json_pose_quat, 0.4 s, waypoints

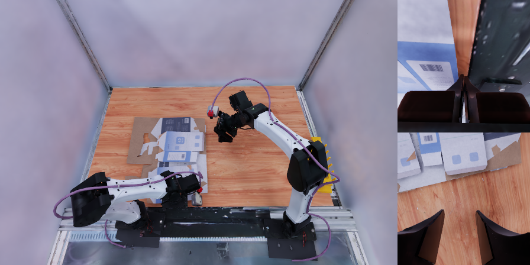R 356 -20 141, 11 65 -76, 99 -17 -1, 52. L 71 198 16, -1 3 -100, -99 -12 0, 0. Camera -146 34 953, 53 5 -85, 6 -100 -2
{"right": {"position": [0.356, -0.020, 0.141], "rotation": [0.227, -0.717, -0.603, -0.266], "gripper": 0.052}, "left": {"position": [0.071, 0.198, 0.016], "rotation": [0.009, -0.747, 0.664, 0.012], "gripper": 0.000}}

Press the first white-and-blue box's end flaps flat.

{"right": {"rotation": [0.226, -0.717, -0.603, -0.266], "gripper": 0.053}, "left": {"position": [0.068, 0.196, 0.050], "rotation": [0.010, -0.747, 0.665, 0.009]}}
